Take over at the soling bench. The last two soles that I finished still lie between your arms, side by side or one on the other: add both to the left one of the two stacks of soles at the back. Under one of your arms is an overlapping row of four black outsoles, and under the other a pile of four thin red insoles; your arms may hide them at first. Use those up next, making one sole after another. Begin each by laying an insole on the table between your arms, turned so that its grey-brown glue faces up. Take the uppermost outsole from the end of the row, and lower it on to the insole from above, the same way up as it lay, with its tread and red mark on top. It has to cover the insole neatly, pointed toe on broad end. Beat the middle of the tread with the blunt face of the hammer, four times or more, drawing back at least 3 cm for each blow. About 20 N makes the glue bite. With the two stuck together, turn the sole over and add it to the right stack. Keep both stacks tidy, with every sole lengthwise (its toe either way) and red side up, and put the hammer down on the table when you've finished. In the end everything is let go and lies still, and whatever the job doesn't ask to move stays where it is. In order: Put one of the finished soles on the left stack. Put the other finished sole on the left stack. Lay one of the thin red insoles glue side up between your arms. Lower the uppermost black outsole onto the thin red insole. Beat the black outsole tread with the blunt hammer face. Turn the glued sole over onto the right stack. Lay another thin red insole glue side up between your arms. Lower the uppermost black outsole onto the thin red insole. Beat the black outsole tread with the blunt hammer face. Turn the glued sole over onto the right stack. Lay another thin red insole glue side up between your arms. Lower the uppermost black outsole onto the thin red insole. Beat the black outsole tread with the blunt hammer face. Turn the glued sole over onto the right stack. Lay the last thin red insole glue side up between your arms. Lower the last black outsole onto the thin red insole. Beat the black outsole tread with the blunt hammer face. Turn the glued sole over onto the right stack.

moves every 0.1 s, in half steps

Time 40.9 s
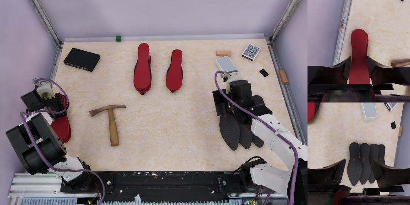C561 R569713368505569572597480512088 L380729371483570570597501522054

L501500502500500500477
L501500502500500500477
L500488500
L500476500
L500444500
L500412500
R492496498500500507500 L511384502502500496490
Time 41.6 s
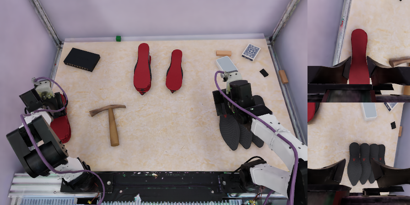C561 R569713368505569572597480512088 L381725370484571569597500522054

R484494498499500517500 L518368505505502492490
R462482496497500540500 L561390494505504478490
R443472494497502562500 L602418484503506460490
R429458494498504578500 L648444475503508443490
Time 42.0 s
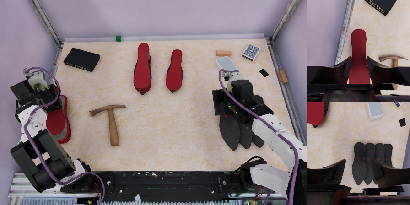C561 R565713367495570571599496511088 L386711370488570571597494523054

R419448493497504588500 L676452476506512432490
R411446491496502593500 L689452479507512426490
R408444491496500596500 L695460473506510422490
R405440493497500598500 L698470467501510418490
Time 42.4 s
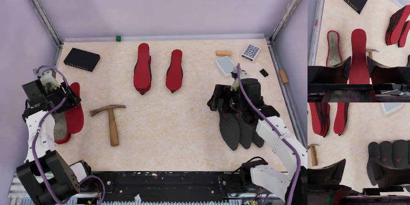C561 R554707366470565570593536507088 L411704368512565575592465516054

R403438494499500601500 L695472466501510418490
R405444490499500601500 L690466469501508418490
R408444491496500600500 L686458474504508419490
R410434494501500600500 L681450480508506421490
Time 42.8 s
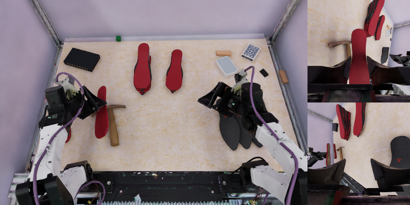C561 R542703364447549570568573501088 L439704362539557572575435511054

R411424498503500600500 L675442486511504421490
R411420498505500599500 L672436489511504421490
R410418497505498599500 L664432496511500421490
R413418499507500588500 L659428502513496420490
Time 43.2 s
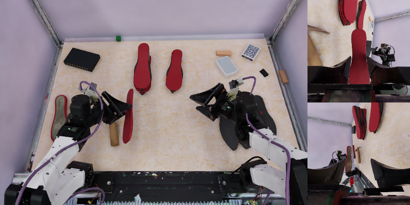C561 R531700363434528570536593496088 L464702357559542568553416506054

R419414500511502579500 L656422506514492419490
R427418505514506558500 L648416511515490421490
R434426509516510542500 L641406515519488419490
R455440512515510526500 L604400521521484429490
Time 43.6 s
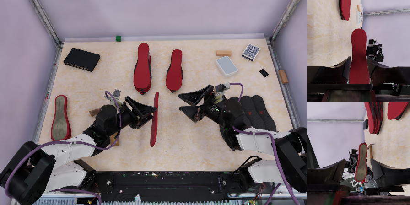C561 R515695361427509567508600495088 L492703353572525565526404508054

R469454515512512518500 L572394520523484437490
R489460519510512512500 L532394520523484451490
R496460519512510511500 L512408518519488464490
R498464516510506508500 L502432513514490474490
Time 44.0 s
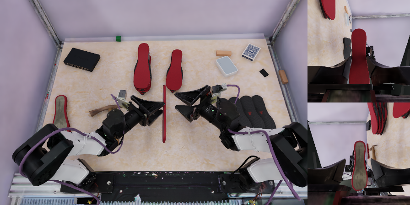C561 R512693362429506570504600496088 L498696355571508570508400503054

R499468513510504508500 L504450507510496482490
R497472509509502506500 L507460503508498487490
R498474508509502506500 L507470500506498491490
R497476507508502505500 L507474500505500492490
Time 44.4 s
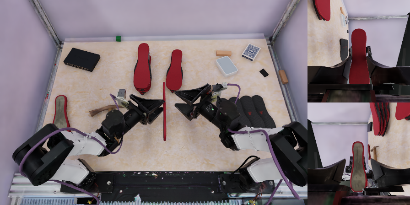C561 R512691363430503571503600498088 L499693355570503571504400501054

R498484504507502503500 L506478501504500495490
R498492501 L502482503
L502486503
L502486503
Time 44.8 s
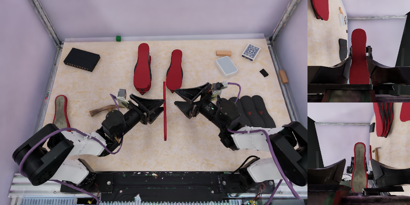C561 R512689363430500572501600501088 L499692355570502571503400500054

R500504500 L502488503
R500504500 L501492502
R500504500 L500496500
R500504500
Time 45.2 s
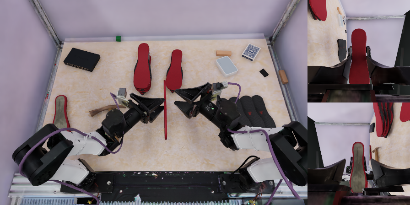C561 R512689363430500572501600501088 L499690356570500571501400499054

R500504500
hold
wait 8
R486502500498498501492
R474500500498498501492
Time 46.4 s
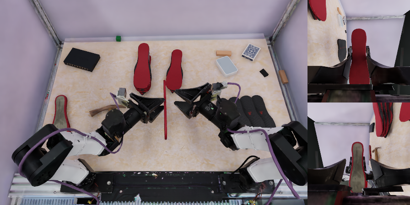C561 R511690363430501571502600500084 L499690356570500571502400499054

R475498502498498501494
R476490504
R481490508
R480494506
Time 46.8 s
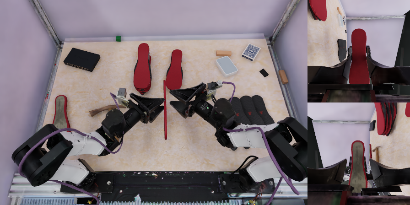C561 R507689363429501570502600500081 L499690356570501571502400499054

R479498504
R487496506499504503500
R487494506
R487492506501504504500
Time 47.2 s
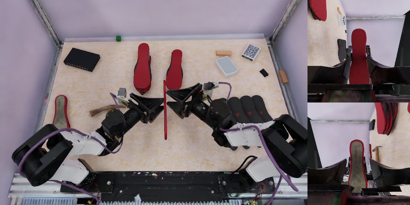C561 R504690363429502570502600499081 L499690356570501571502400499054

R489490505501504504500
R492488505502504506500
R496486505502504506500
R498486504502502506500
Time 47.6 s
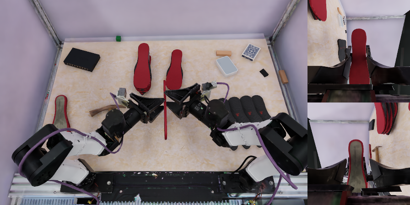C561 R503691364429503570503600499081 L499690356570501571502400499054

R499484503502502506500
R499484503502502506500
R499486503502502506500
R499486503502502506500
R499486503502502506500
R501490502
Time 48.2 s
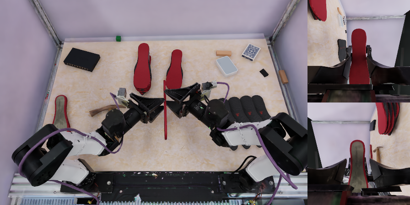C561 R503689364430501571501600500081 L499690356570501571502400499054

R500494500
hold
hold
hold
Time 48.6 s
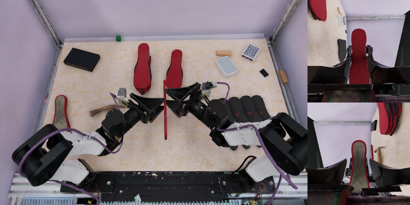C561 R503688364430499571499600500081 L499690356570501571502400499054

hold
hold
R500502500499498498460
R500502500499500498460
R500502500499500498461
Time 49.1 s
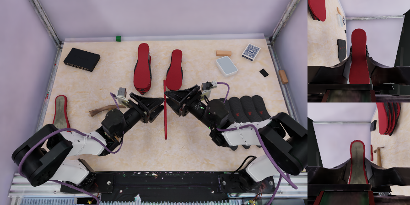C561 R503689364430500571500600500050 L499690356570500571501400499054

R500500500500498500480 L500504500
R500500500500498500481 L500504500
R500500500500498500481 L498504501
L498504501498500501530
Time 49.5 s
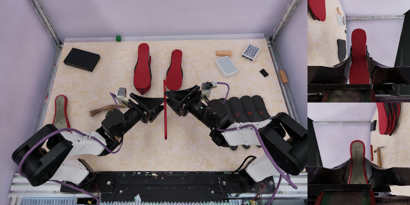C561 R503689364430500571500600500049 L499690356570500571501400499055

L498504501498500501530
L500504500500500500526
hold
hold
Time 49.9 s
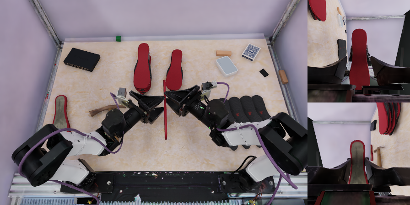C561 R502689364430500571500600500049 L499690356570500571502400499083

hold
hold
R504500499 L487500499
R510500501 L473500499
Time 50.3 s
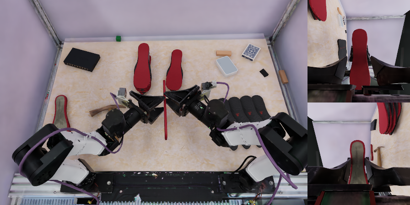C561 R502689364429500571500600500049 L499690356570500571502400499083

R522502500501502497490 L443502497499502503500
R534504501501502494490 L414506496496502505500
R538518504501504476490 L402526497488506525500
R536534500499502458490 L411550496479514545500
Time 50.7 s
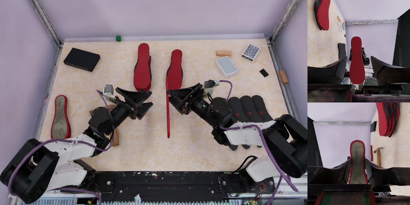C561 R505688365430501571503600501049 L486686359567499574503400496083

R527558497497502433490 L424582497465520568478
R520576501494502418490 L432598499455524582478
R518588505494504406490 L436604497450526588485
R522602505492504400490 L429614489446528590500
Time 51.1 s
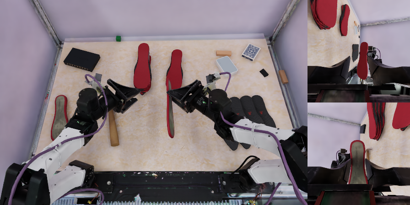C561 R507690366432518572528596503049 L475689365565524572531405504061

R527612501491506394490 L421620482445526591500
R532610498492506393490 L415618479444524589500
R539610501492508393490 L410608475448522589500
R546612501493510390490 L403596480451520589500
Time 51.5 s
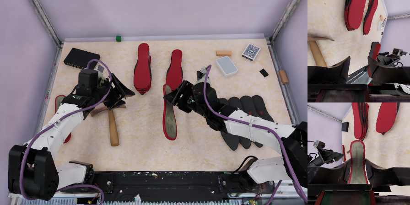C561 R506702368449548571569572502049 L463702369550567556571432518061

R552608502493510390490 L395588482455518592500
R556598502496510391490 L390580485456516590500
R559590502498510394490 L386574486458514589500
R562584500500510397490 L386568486458512589500
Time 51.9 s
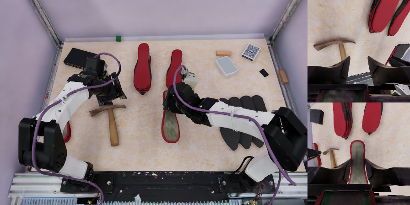C561 R507714369475567570594535500049 L451712372521589540593469521061

R561584498499508415490 L405570483464510573500
R561582498500508431490 L424572478472508559500
R556576497503508453490 L448562472479506537500
R547568498504506466490 L468548473486504523500
